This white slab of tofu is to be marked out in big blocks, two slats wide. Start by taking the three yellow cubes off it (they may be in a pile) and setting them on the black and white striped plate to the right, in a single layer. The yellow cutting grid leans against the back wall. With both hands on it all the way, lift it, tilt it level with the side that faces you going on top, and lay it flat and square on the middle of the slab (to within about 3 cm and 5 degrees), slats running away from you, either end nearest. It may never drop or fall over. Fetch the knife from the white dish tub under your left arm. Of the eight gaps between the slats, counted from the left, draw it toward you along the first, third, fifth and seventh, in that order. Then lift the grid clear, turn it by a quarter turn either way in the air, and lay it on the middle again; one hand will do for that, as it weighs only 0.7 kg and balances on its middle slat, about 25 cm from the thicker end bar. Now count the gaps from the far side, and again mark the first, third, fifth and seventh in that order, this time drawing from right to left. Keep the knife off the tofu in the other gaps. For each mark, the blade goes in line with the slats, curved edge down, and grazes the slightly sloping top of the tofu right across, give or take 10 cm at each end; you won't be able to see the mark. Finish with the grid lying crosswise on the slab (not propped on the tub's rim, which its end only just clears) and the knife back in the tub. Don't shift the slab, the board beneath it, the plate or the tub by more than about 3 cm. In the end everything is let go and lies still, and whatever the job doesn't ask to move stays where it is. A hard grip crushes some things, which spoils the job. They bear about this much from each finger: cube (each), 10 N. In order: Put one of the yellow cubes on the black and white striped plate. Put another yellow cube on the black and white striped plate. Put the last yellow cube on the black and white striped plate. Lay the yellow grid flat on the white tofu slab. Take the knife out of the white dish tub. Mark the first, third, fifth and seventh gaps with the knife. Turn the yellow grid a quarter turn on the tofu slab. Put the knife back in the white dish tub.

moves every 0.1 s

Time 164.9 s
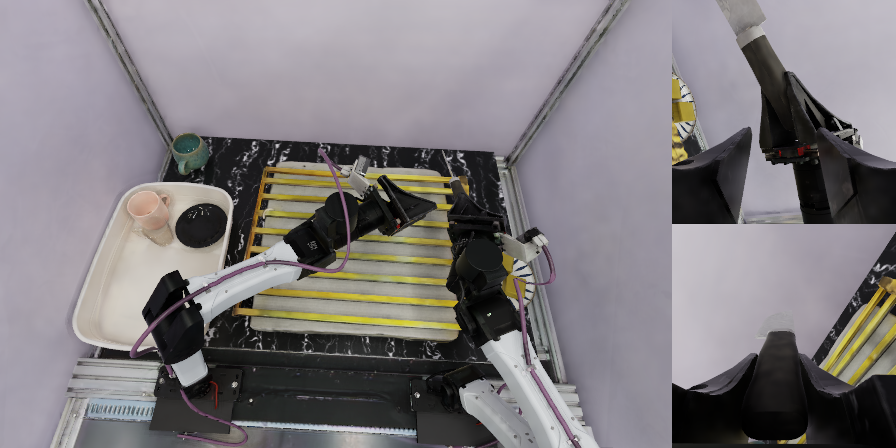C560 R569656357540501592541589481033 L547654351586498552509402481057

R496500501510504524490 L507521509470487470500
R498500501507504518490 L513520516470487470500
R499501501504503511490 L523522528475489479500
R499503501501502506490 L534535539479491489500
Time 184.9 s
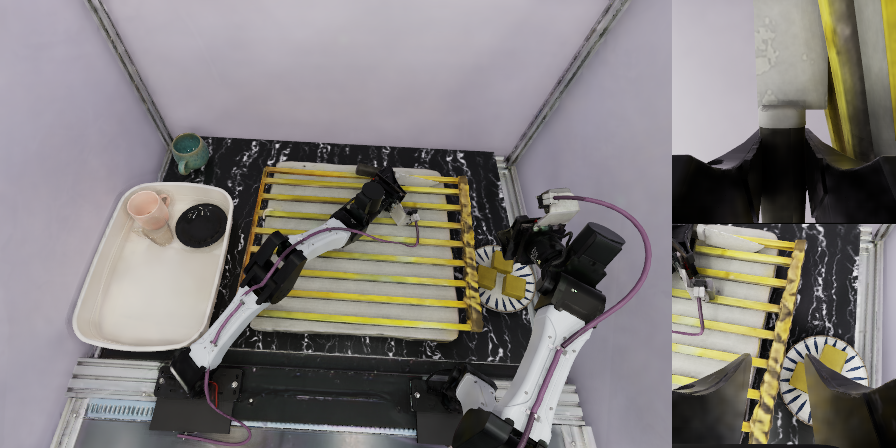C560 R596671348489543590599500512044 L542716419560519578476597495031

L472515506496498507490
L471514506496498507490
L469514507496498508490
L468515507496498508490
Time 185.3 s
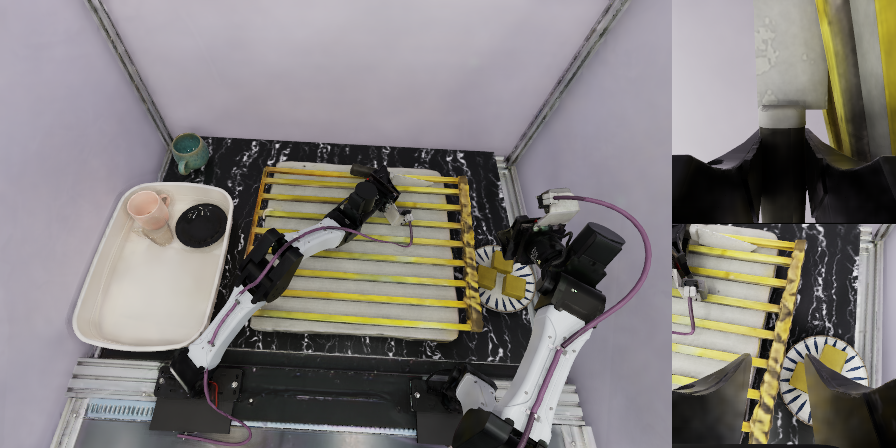C560 R596671348489543590599500512044 L538716419561519577476597495031

L467514508496498508490
L466514508496497508490
L465515508496497508490
L464515508496497508490
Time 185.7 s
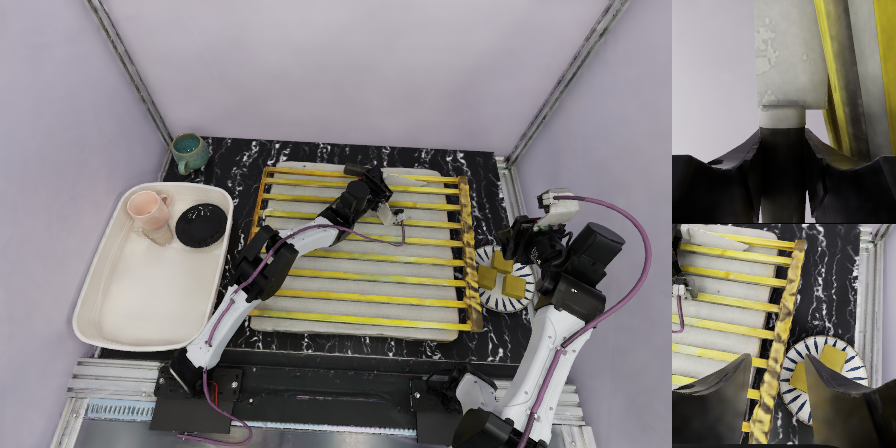C560 R596672348489543590599500512044 L533716420561520577476597495031

L462515507496497508490
L461515508496497508490
L460515508496497508490
L461515507496497508490
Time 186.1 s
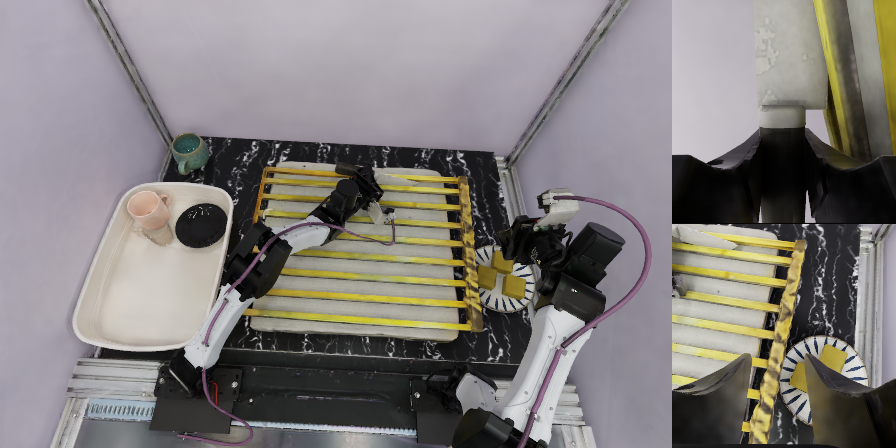C560 R596672348489543590599500512044 L528716420562520576475597494031

L459515507496497507490
L458515507496497507490
L457515507496497508490
L456515507496496508490
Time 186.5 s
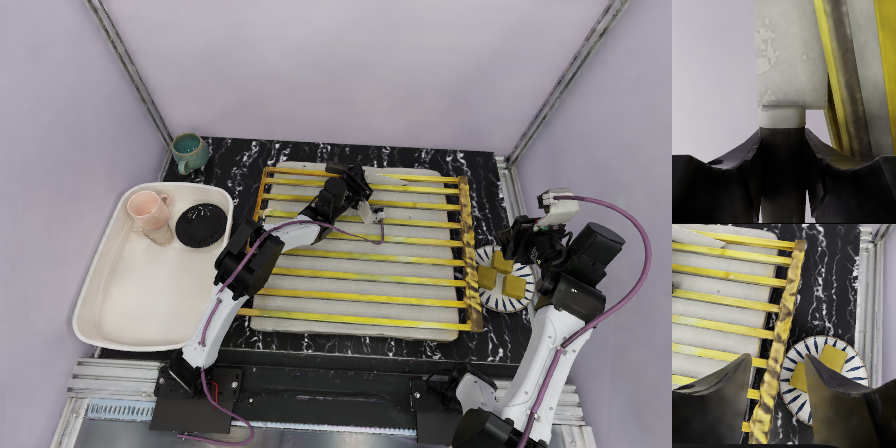C560 R596672348489543590599500512044 L521716421562520576475597495031

L455516507496496508490
L454516506495496508490
L453516506495497507490
L452516506495497507490
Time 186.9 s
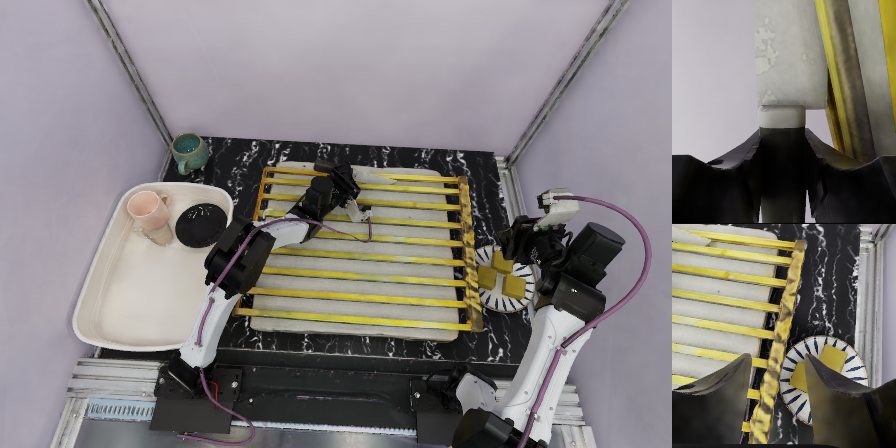C560 R596672348489543590599500512044 L511716422561521576474596494031

L453516505495497507490
L454516504495497507490
L456516503495497508490
L457516503495498507490
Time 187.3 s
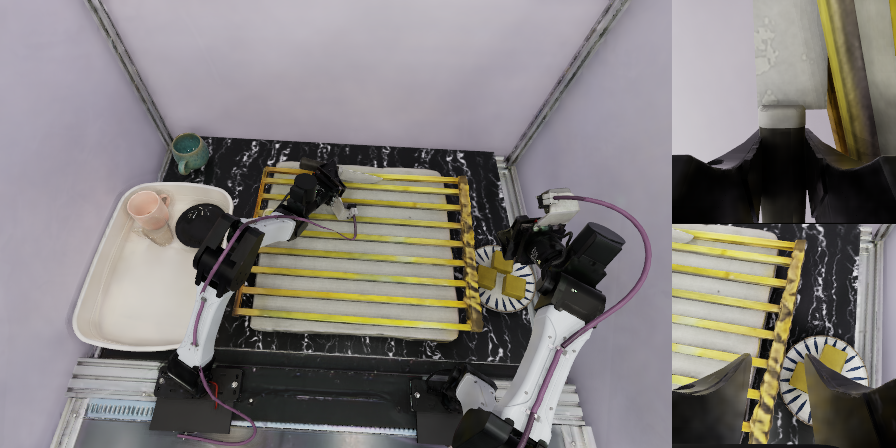C560 R596672348489543590599500512044 L502716424561521577473596494031

L458516502494498507490
L458516501494498507490
L458516500494498507490
L459516500494498507490
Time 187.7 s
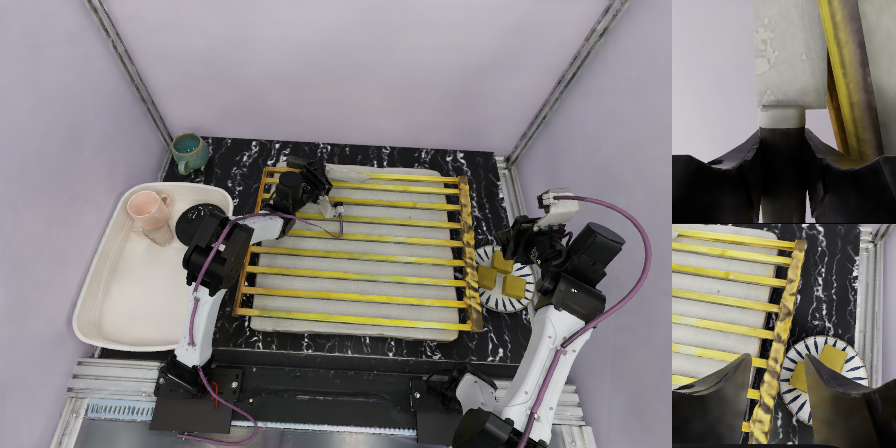C560 R596672348489543590599500512044 L491716425560522577473596494031

L459516499494499507490
L460516499493499507490
L460516499493499507490
L460516498493498507490
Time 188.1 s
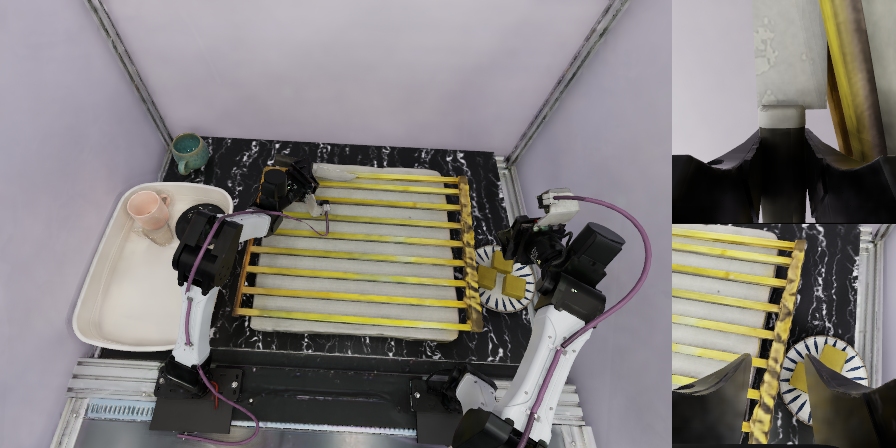C560 R596672348489543590599500512044 L482716426560522577472596494031

L461516498493498507490
L461515497493499507490
L461515497493499506490
L460515497492499506490
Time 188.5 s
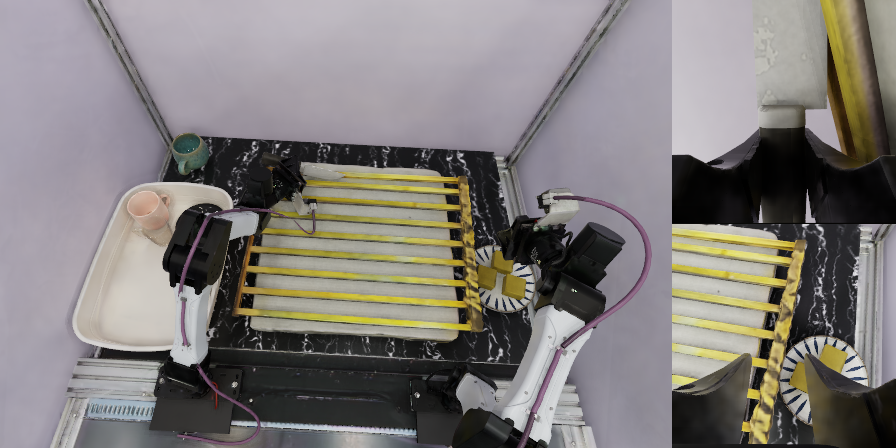C560 R596672348489543590599500512044 L474716427560523577471595494031

L461515497492499506490
L462515496492499506490
L463514496492499506490
L463513495492499505490
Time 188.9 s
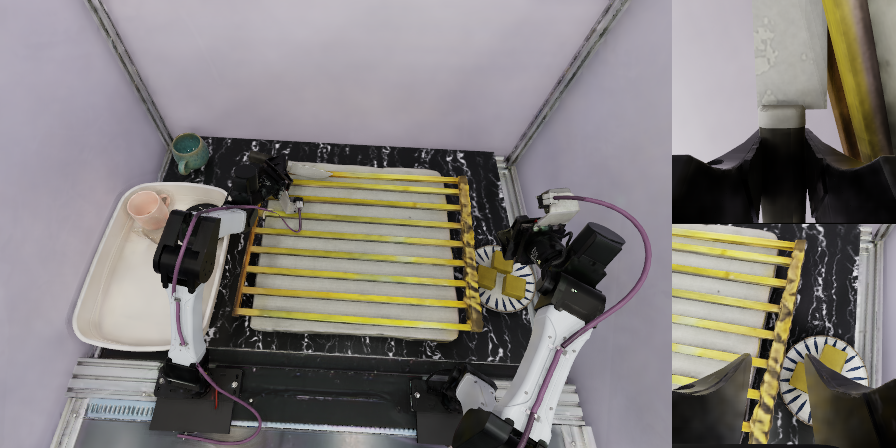C560 R596672348489543590599500512044 L464716428560524577470595494031

L463511495492499505490
L463508495492499505490
L469506495493499505490
L474505494493499505490
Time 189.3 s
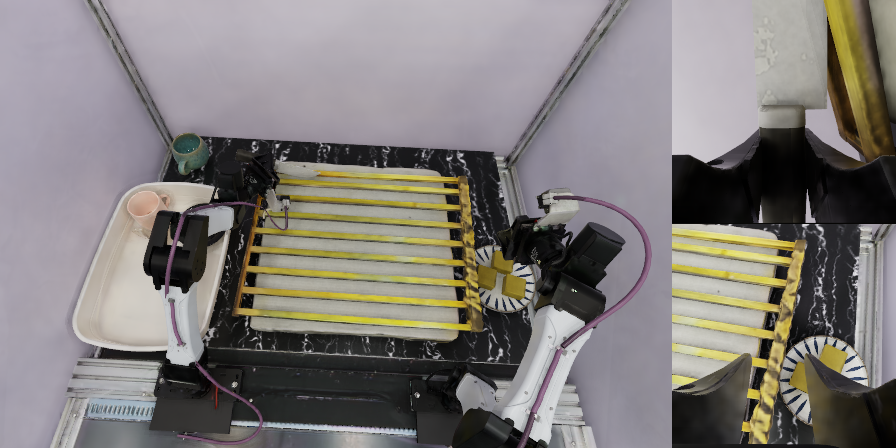C560 R596672348489543590599500512044 L455716429559526576468594492031

L483505494494499504490
L490505494494500503490
L493505495495500503490
L493505495495499503490
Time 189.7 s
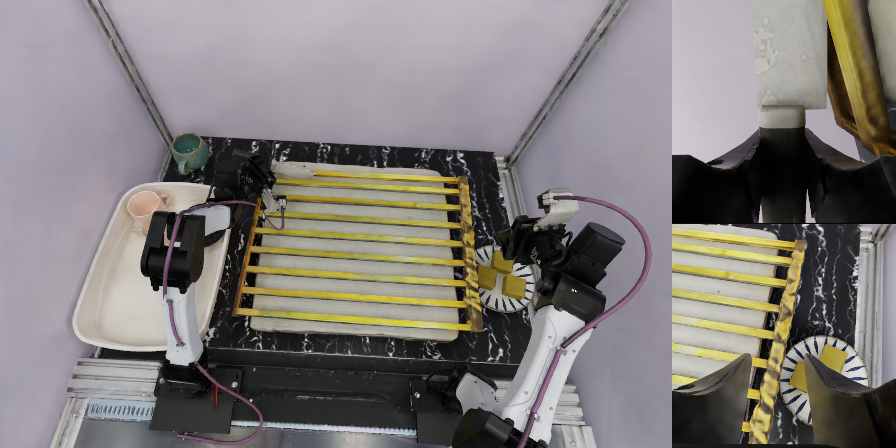C560 R596672348489543590599500512044 L453716429558528576467594491031

L493504495495499503490
L493505495495499502490
L494505495495499502490
L495506496496499501490
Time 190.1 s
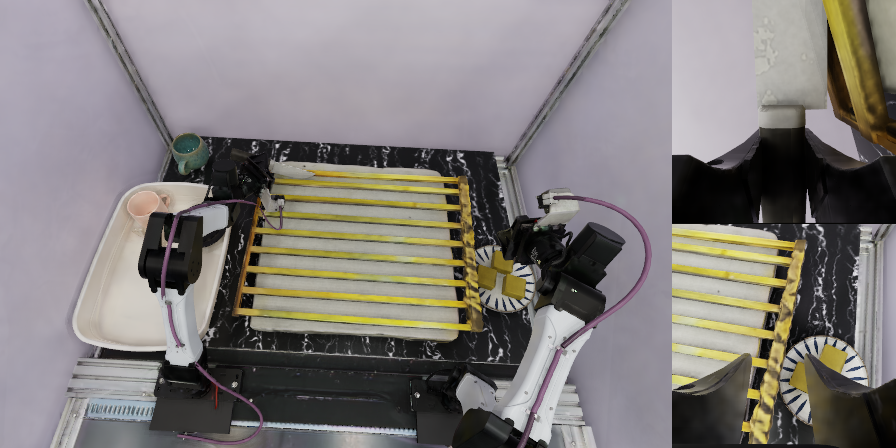C560 R596672348489543590599500512044 L452715428558530576466593490031

L498506497497500501490
L500506498
L501506499
L500505499
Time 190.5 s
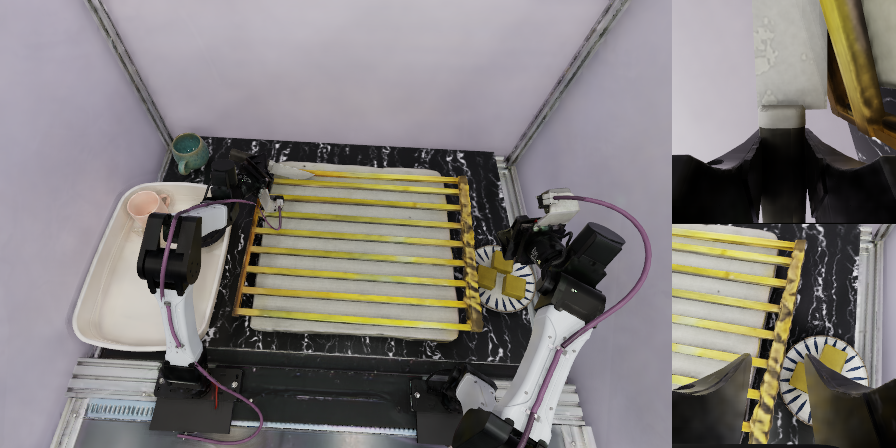C560 R596672348489543590599500512044 L451715428557531576465593488031

L502494501
L503483502
L505467504
L508451507
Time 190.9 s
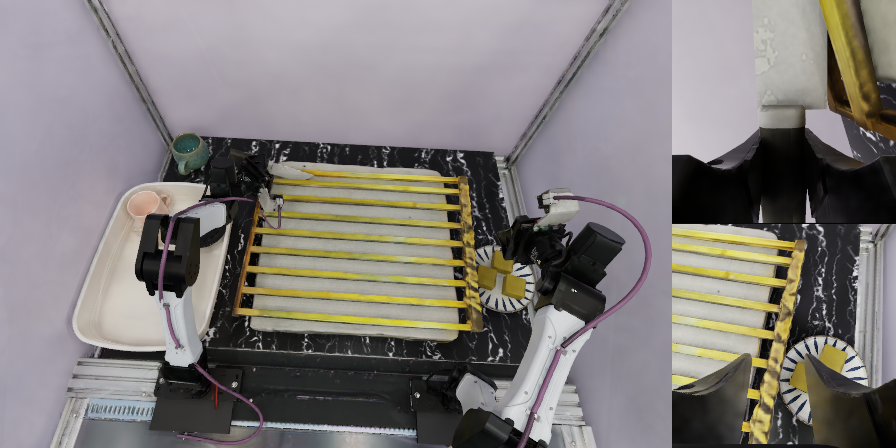C560 R596672348489543590599500512044 L451715427556536574464592483031

L514434510
L520418512507500498490
L540407511511500497490
L561406508513501496490
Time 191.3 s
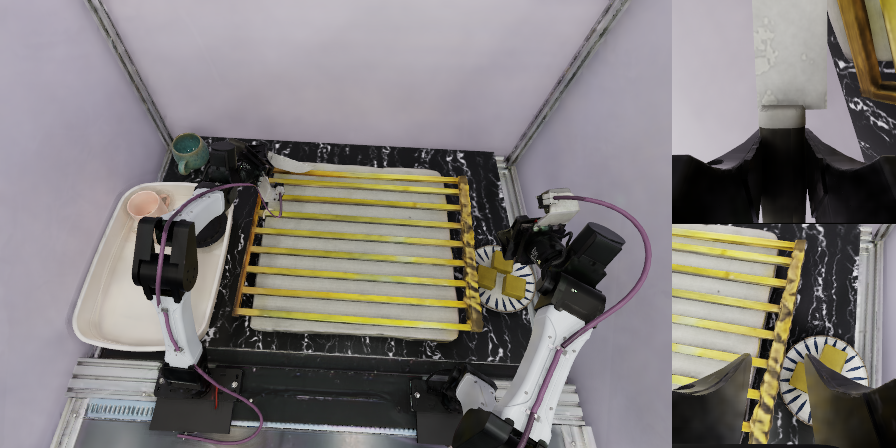C560 R596672348489543590599500512044 L454705429554541573461590478031

L582415500512501495490
L590425495511501493490
L590437484511500493490
L588442477511498492490
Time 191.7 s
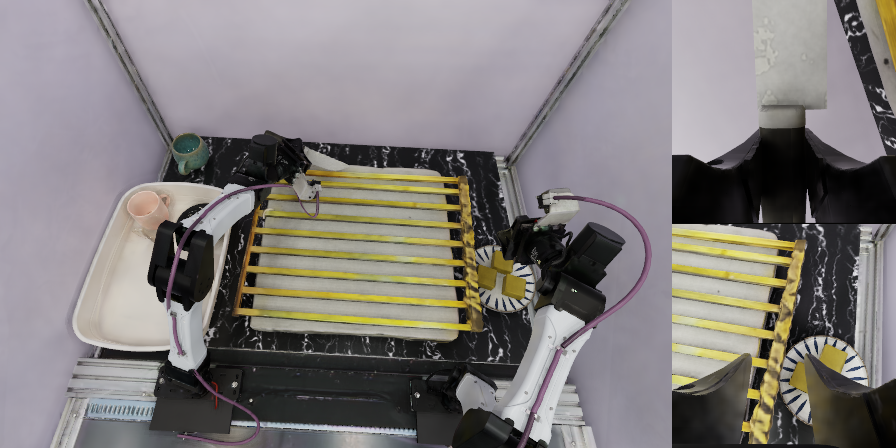C560 R596672348489543590599500512044 L481696424557542571458589481031

L587446470512498491490
L589445465513498490490
L590444463514498489490
L590443463514497488490
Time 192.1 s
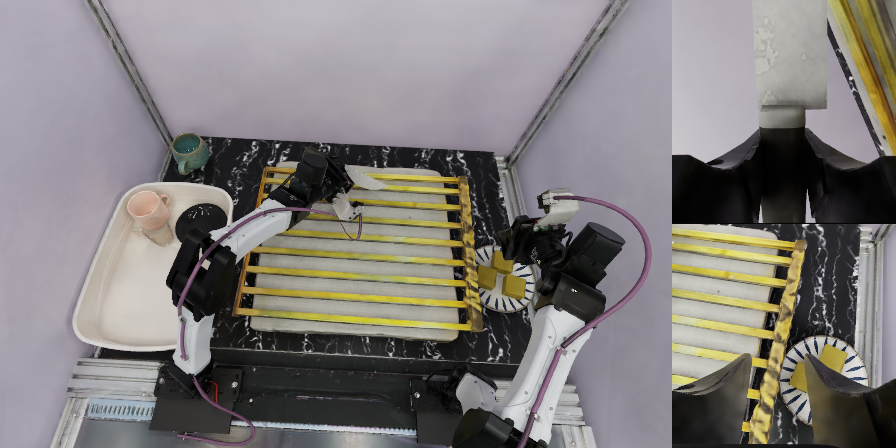C560 R596672348489543590599500512044 L508697409558544568453587484031

L587445467514497487490
L584450471513496486490
L572474483511496487490
L560500491507495488490
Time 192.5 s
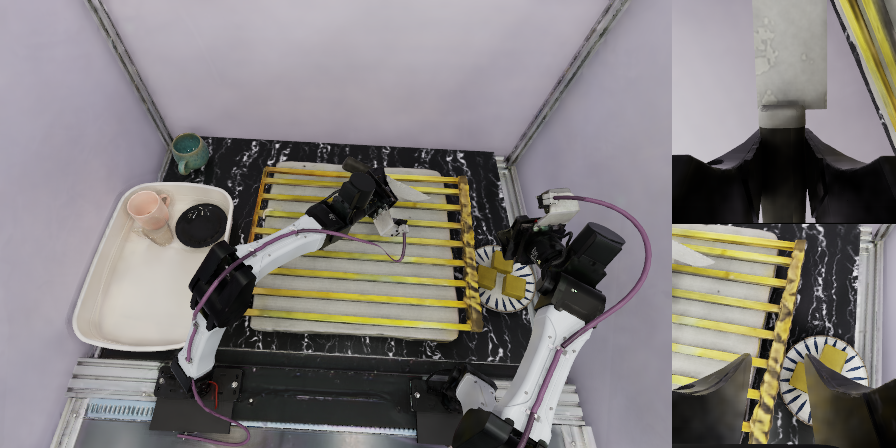C560 R596672348489543590599500512044 L533691396561538570454589491031

L545512501506495489490
L537508506507495487490
L529489509509496484490
L526472510511497482490
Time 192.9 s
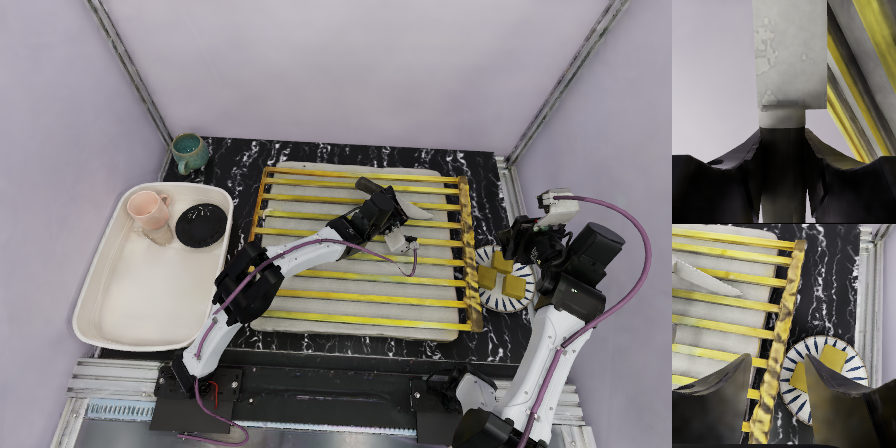C560 R596672348489543590599500512044 L539707394556545570448585487031

L523458509511497480490
L523453506511498480490
L521456504510499481490
L521460503509500482490
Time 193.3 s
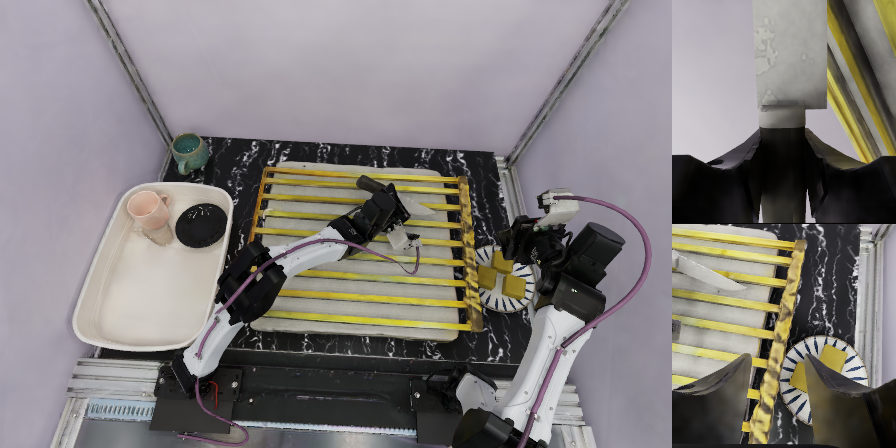C560 R596672348489543590599500512044 L540706396556542572451586488031

L520462503509500483490
L520462503508500483490
L518464502508500484490
L513470502507500487490
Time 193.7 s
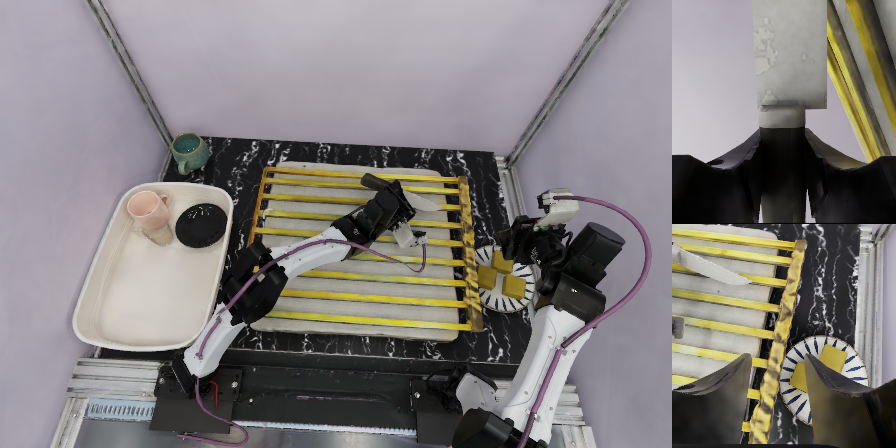C560 R596672348489543590599500512044 L544701395559535573458590490031

L507478503506500491490
L503485504505499494490
L501490504504499496490
L500493503503499498490
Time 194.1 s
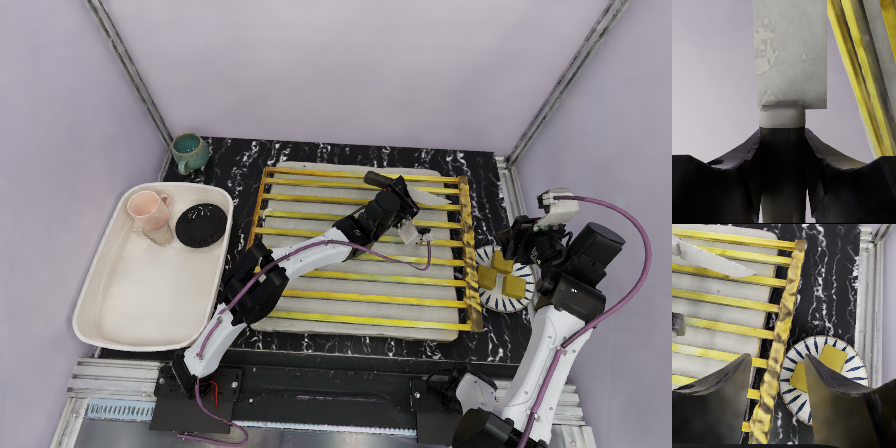C560 R596672348489543590599500512044 L545697396561529574464593494031

L499497502
hold
hold
hold
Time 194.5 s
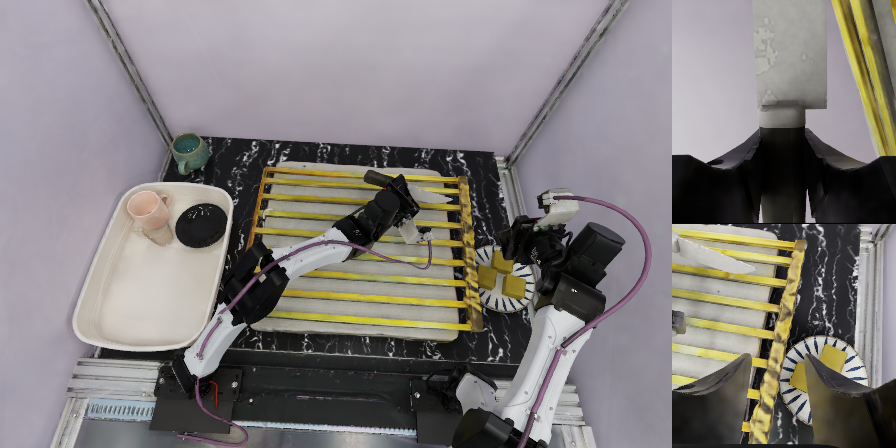C560 R596672348489543590599500512044 L545696396561527575465593494031

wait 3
L500511500
L500522500
L500530500
L499536500
L498538499
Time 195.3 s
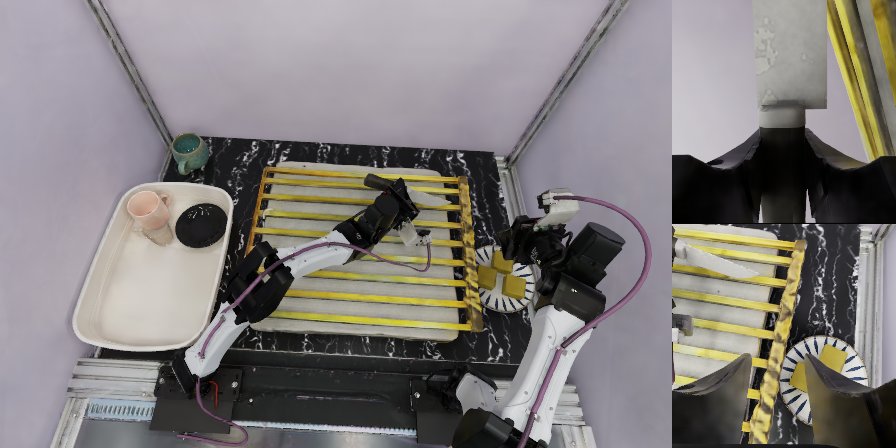C560 R596672348489543590599500512044 L546702397561527575465594495031

L498534499
L498530498
L499528498
L498526498
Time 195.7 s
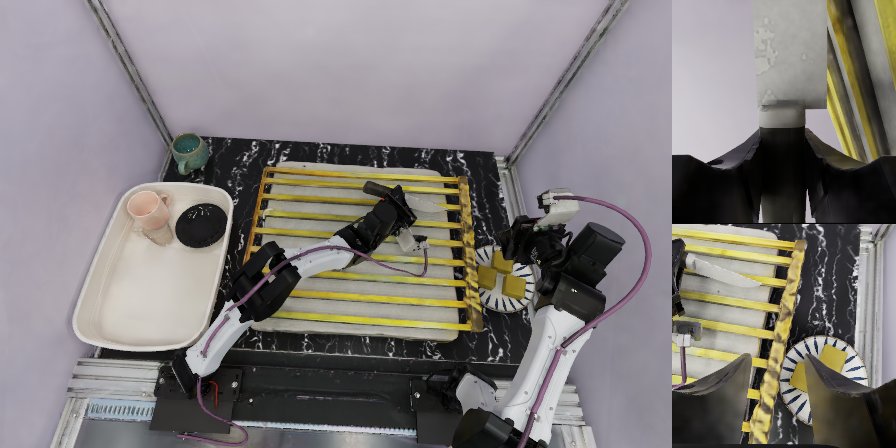C560 R596672348489543590599500512043 L546710397561527575465593494031

L498525499
L497519498
L497513498
L497510497
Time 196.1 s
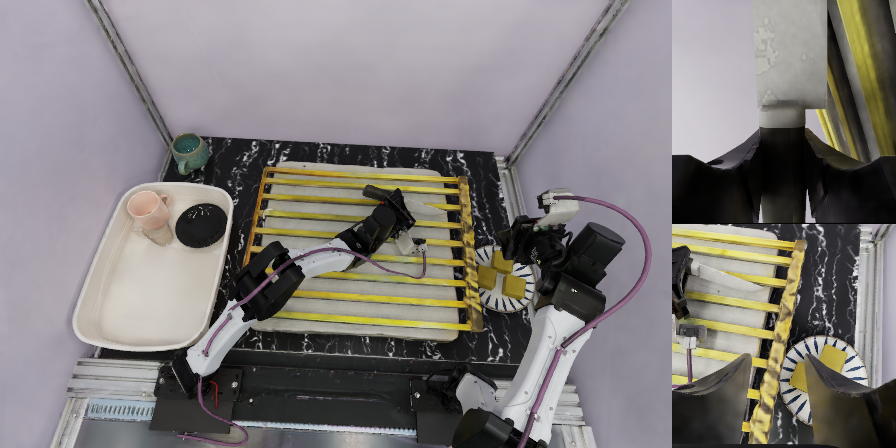C560 R596672348489543590599500512043 L546713397561527575465594495031

L497508498
L497509498
L497509498
L498506498
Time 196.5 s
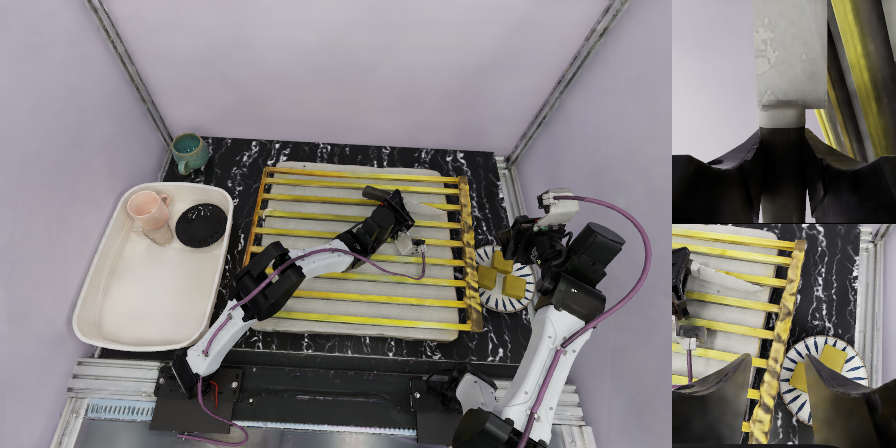C560 R596672348489543590599500512043 L546714396561526575466594495031

L499506498
L499505499
L499505499
L499505500
L499505499
L499505499
L499505499
L499505499
L499505499
L499505499
L492509500
L485513500
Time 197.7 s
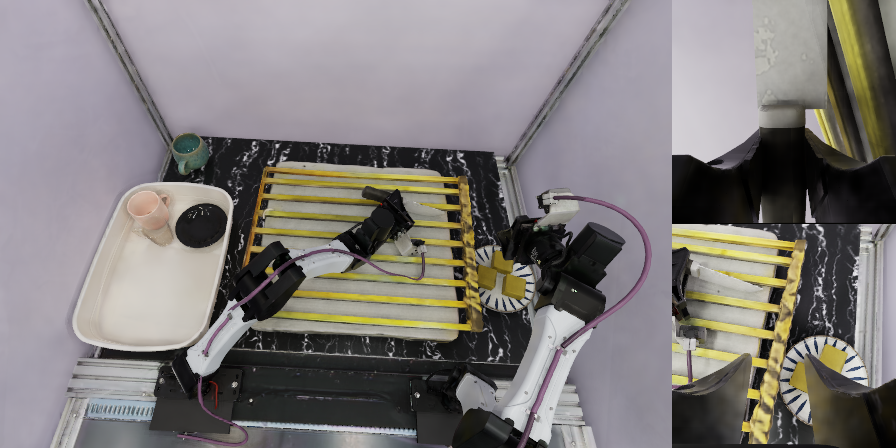C560 R596672348489543590599500512043 L545714396561525575466594496031

L477514500
L472515499497501502490
L466515501496501504490
L463516503496500504490
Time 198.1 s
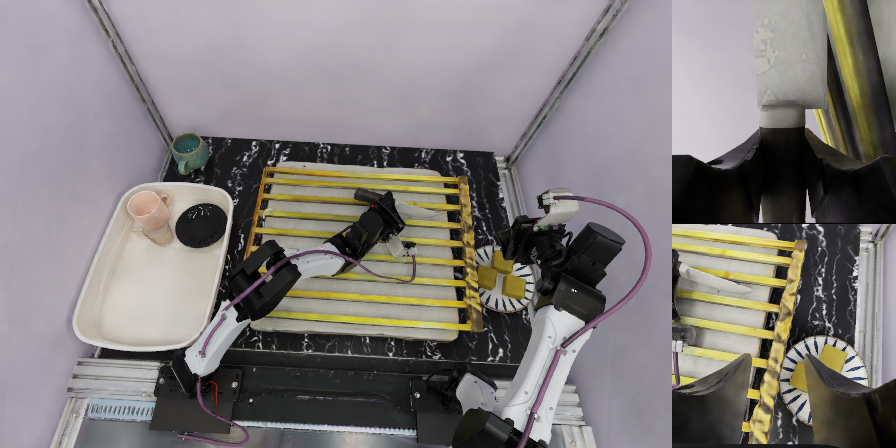C560 R596672348489543590599500512043 L539714395562523575468595497031

L461516503496500504490
L459517503496499504490
L457517503496499505490
L456517503496499505490
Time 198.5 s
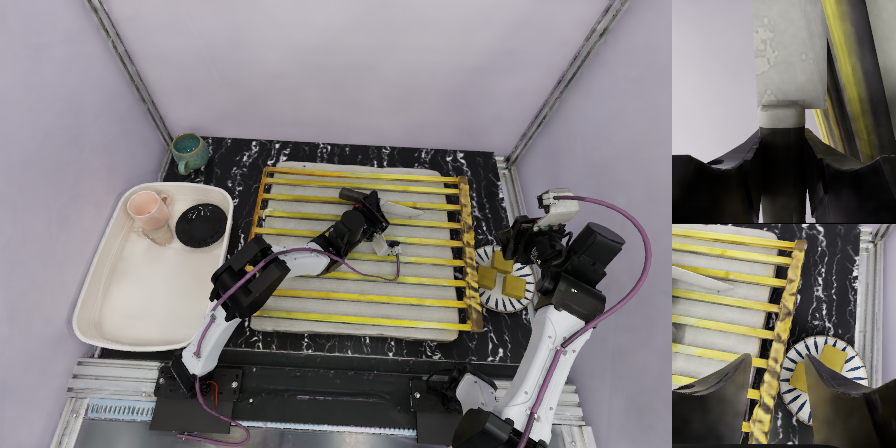C560 R596672348489543590599500512043 L530715396562523575469595497031

L454517503496499505490
L452518503495499505490
L450518503495499505490
L448518502495499505490
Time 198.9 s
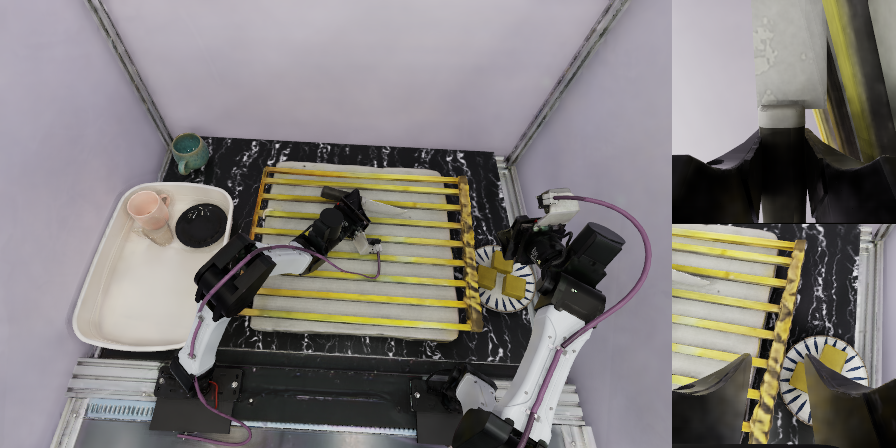C560 R596672348489543590599500512043 L518715397562523575469595496031

L447518502495499505490
L447518501495500505490
L447518501495500505490
L447519500495500505490
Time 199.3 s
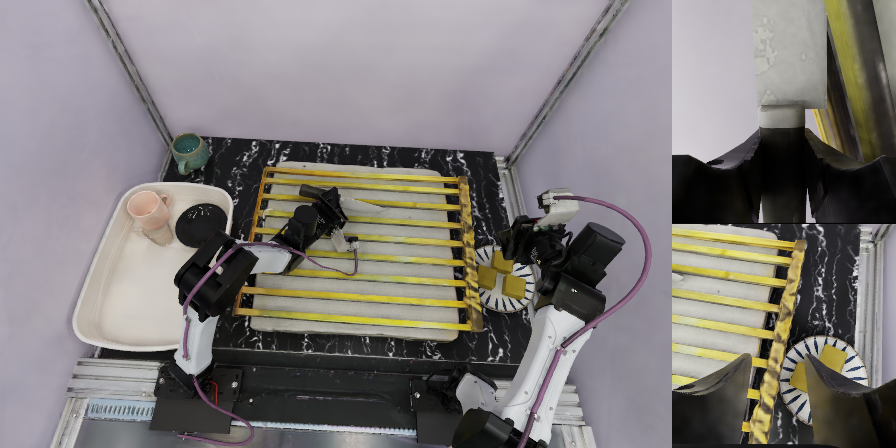C560 R596672348489543590599500512043 L501715399561524575469595495031

L448518499495500505490
L449519499495500505490
L449518498495500505490
L448519498495500505490
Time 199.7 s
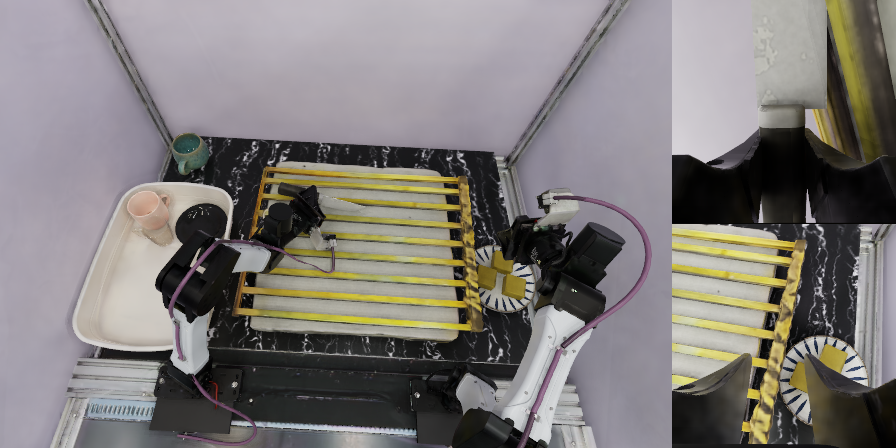C560 R596672348489543590599500512043 L486715400561524576469595494031

L448518498494500505490
L448518498494500505490
L449518497494500505490
L450518496494501504490
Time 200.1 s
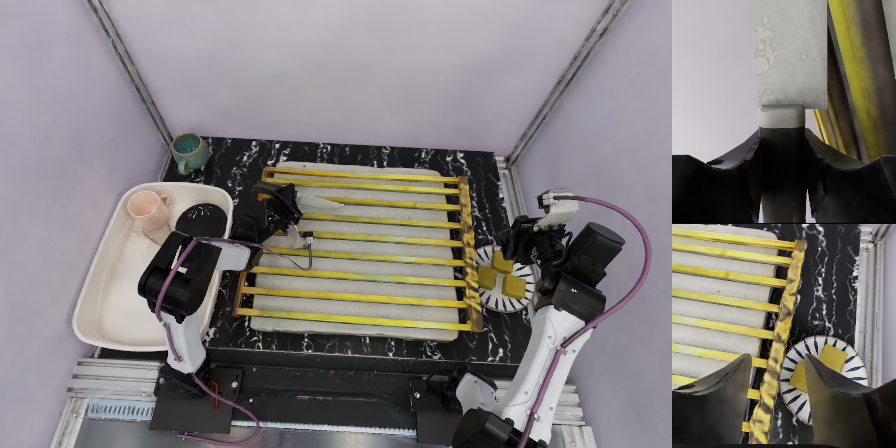C560 R596672348489543590599500512043 L471715401559525576469595493031

L451517496494501504490
L451516496494501504490
L456513495494501504490
L462510495494501504490
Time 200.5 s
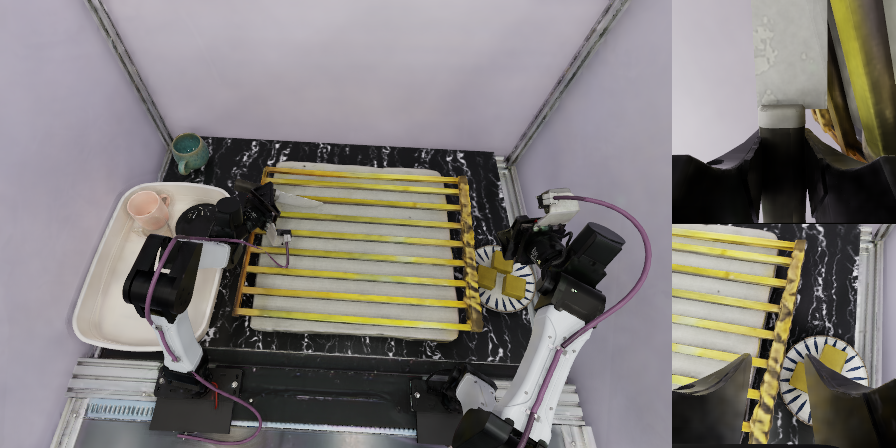C560 R596672348489543590599500512043 L456716403559526577468594492031

L473508494494502503490
L481507494495502503490
L489506494496502502490
L494506495497502502490
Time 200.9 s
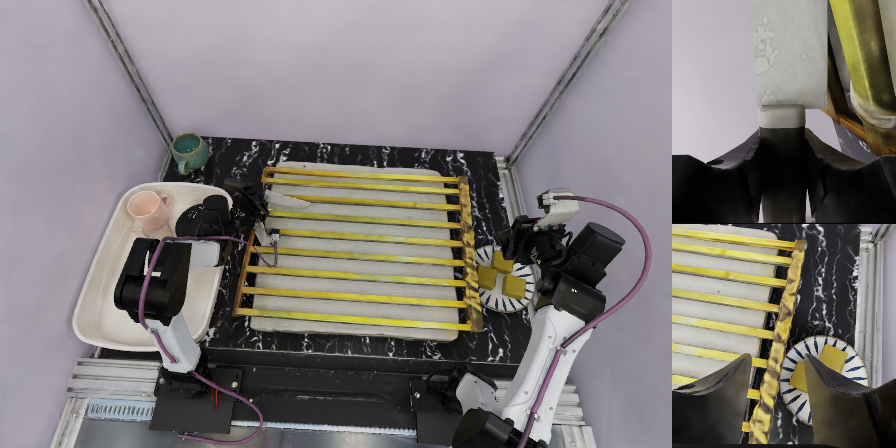C560 R596672348489543590599500512043 L451715402559529576467594490031

L497507496497501502490
L498506496497501501490
L497506496497500501490
L497506496497500501490
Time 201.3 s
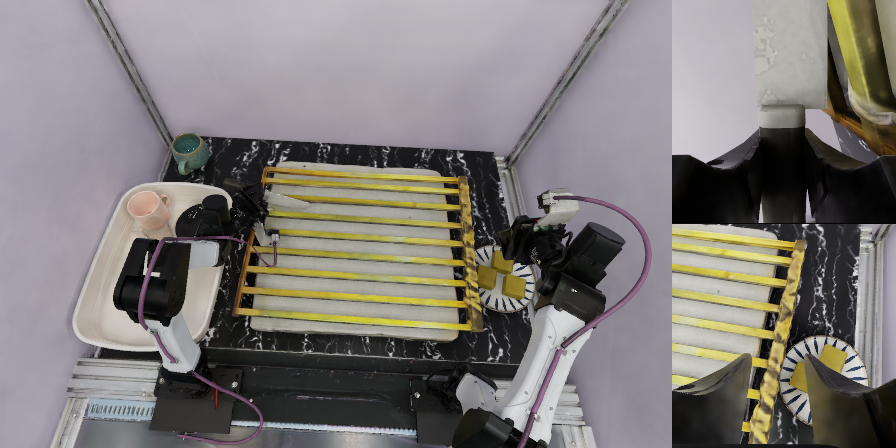C560 R596672348489543590599500512043 L450716402558529576466594490031

L497506497
L498506497
L499506498
L500506498
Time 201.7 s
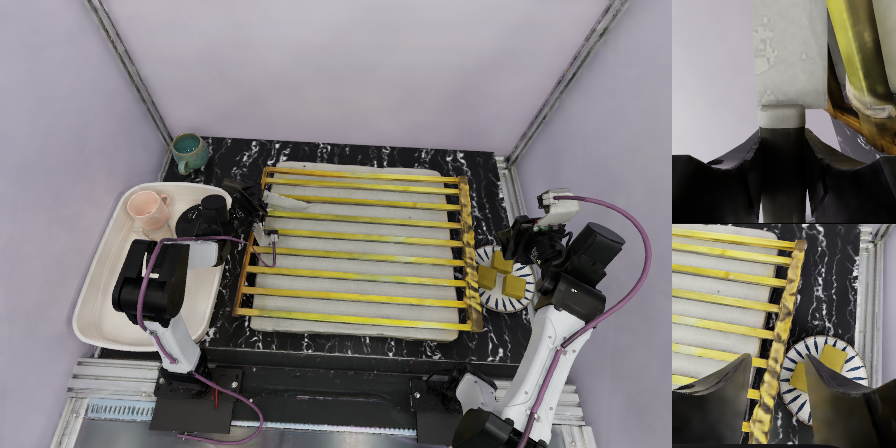C560 R596672348489543590599500512043 L450716402558530576466593490031

L500506499
L500505499
L501495500
L502486501
L505470503
L507455507
L511441511
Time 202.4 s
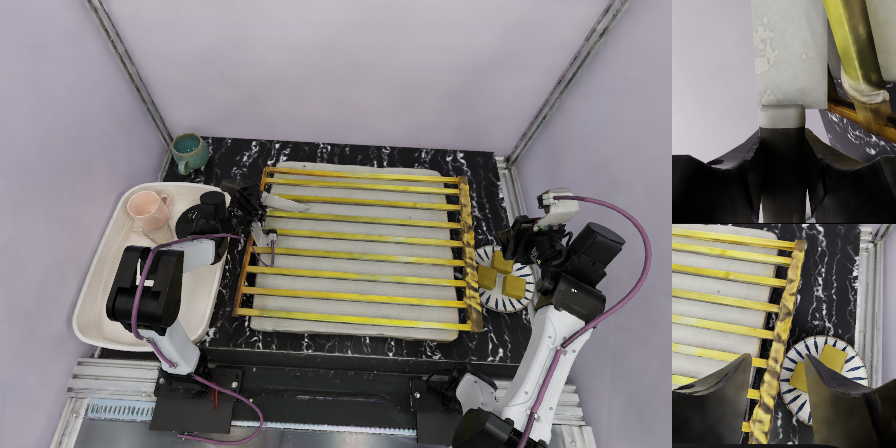C560 R596672348489543590599500512043 L449715400557537574464592483031

L514425514506501498490
L531413515511501497490
L548406514514502496490
L567411510515503495490
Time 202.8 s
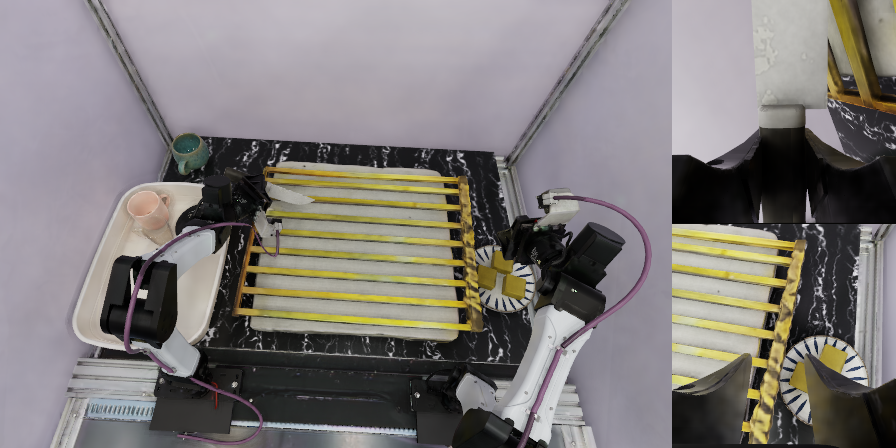C560 R596672348489543590599500512043 L456704401556543571459589479031

L575417506514502494490
L579425498514499493490
L580428491514497491490
L582435481514496490490
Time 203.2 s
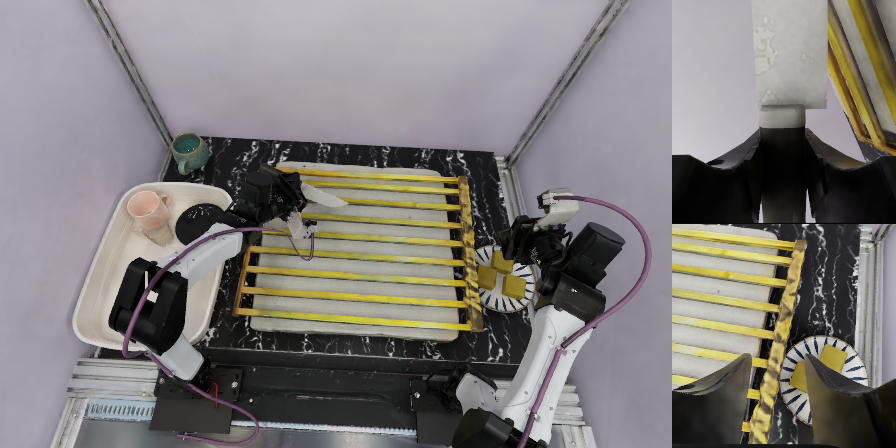C560 R596672348489543590599500512043 L480698396558545568454587482031

L582438474514496488490
L582440471515495487490
L582440470515495485490
L583441471514494483490
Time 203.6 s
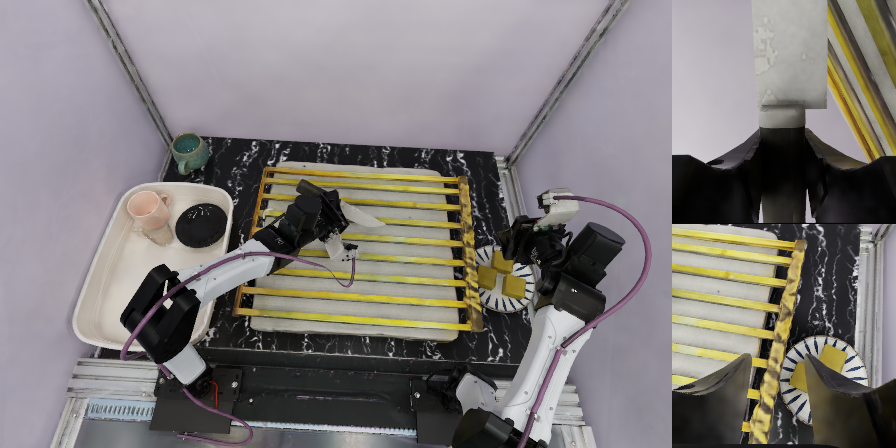C560 R596672348489543590599500512043 L505695381559545567450586487031

L584446472513493483490
L580456475511493483490
L576463477510493482490
L563473487509493482490
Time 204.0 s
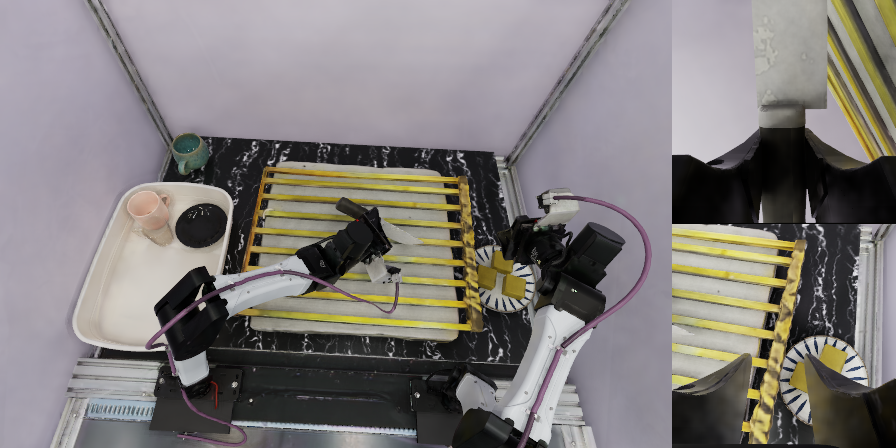C560 R596672348489543590599500512043 L528696368559543568448585491031

L553481496508493481490
L542483503508494480490
L537480506508495478490
L533468507509495476490
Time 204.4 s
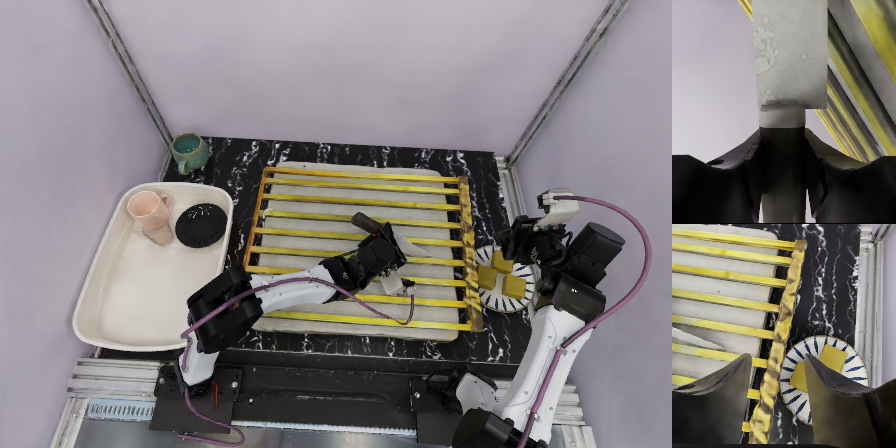C560 R596672348489543590599500512043 L535707366554547570443582489031

L533458506510497474490
L530452504509498474490
L526451503508498475490
L523451503508498476490
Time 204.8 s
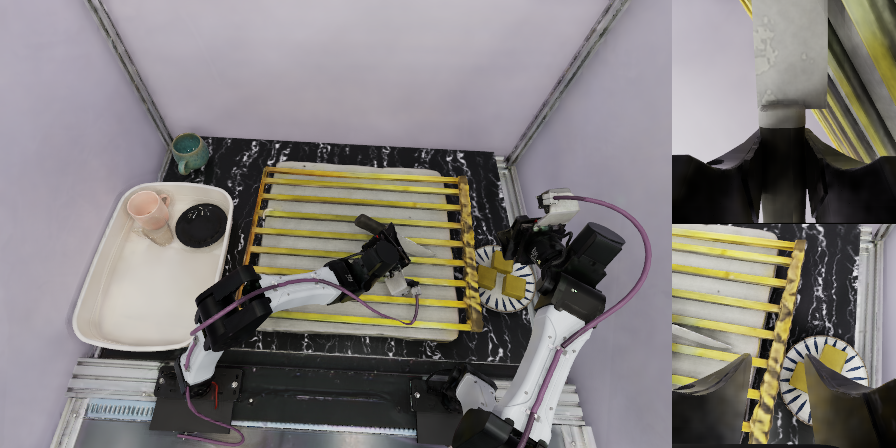C560 R596672348489543590599500512043 L538709367554544571446583489031

L523450503508498477490
L523450503508499477490
L523450502508499477490
L521453502508499478490
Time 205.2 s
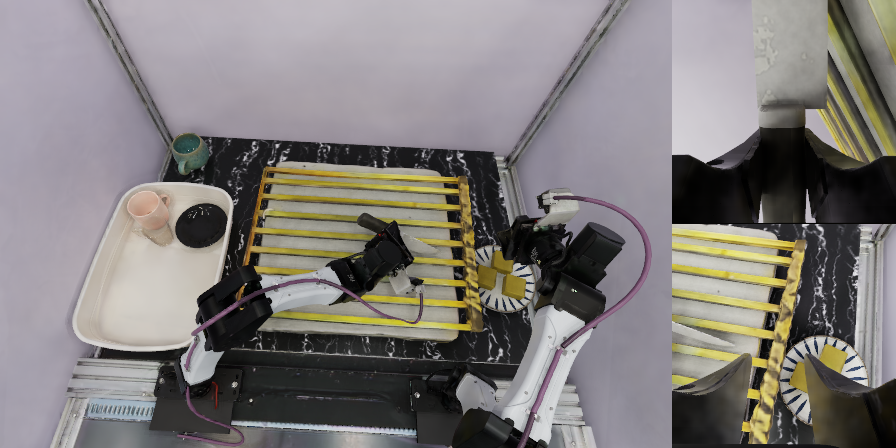C560 R596672348489543590599500512043 L540705367556540572451586490031

L516460502507499481490
L510471504505499486490
L505480505504499490490
L503487504503500493490
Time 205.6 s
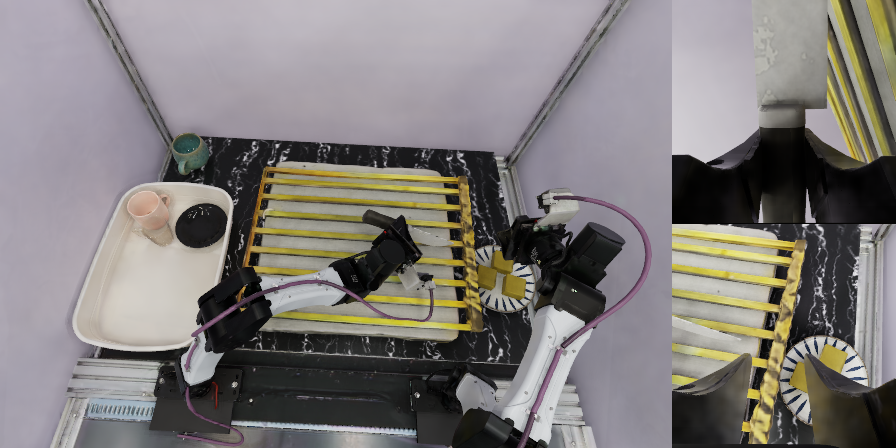C560 R596672348489543590599500512043 L544699367560532574461592492031

L501491503503500496490
L500495502502500498490
L499498502
hold
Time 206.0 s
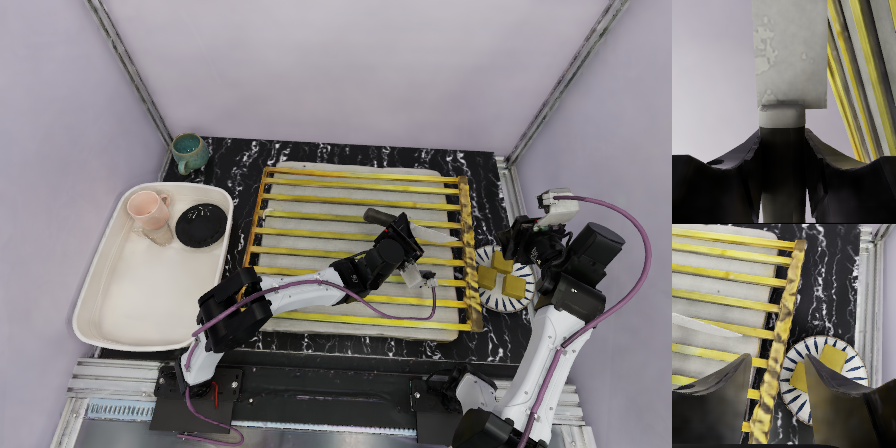C560 R596672348489543590599500512043 L544696367561528574465593494031

L499503500
L500503499
L500503499
L499503500
L499503500
L500513500
L500523500
L500530500
L499534499
